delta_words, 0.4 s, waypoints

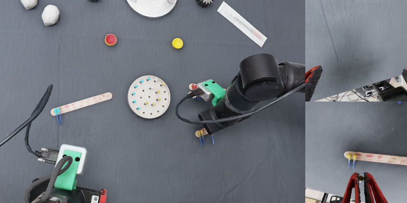R 312 674 8, 2 93 -37, 92 13 36, 4. L 2 598 -102, 22 97 12, 96 -20 -20, 99. Camera 719, 24 97 10, 97 -24 0

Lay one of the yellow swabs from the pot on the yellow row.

R left 1 down 5 ccw 1 close 4
